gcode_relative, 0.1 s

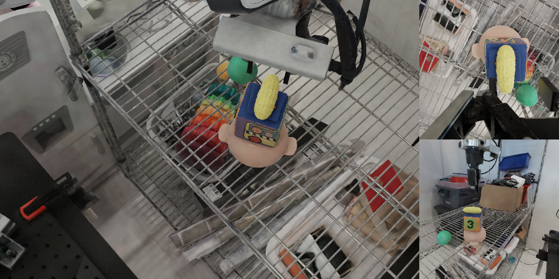R 682 -2 247, 0 0 -100, -49 87 0, 54. Camera 342 -249 852, 29 33 -90, 75 -66 0

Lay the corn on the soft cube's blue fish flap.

G91 G1 X0.0 Y0.0 Z0.0 A0.0 B0.0 C0.0 S54.3
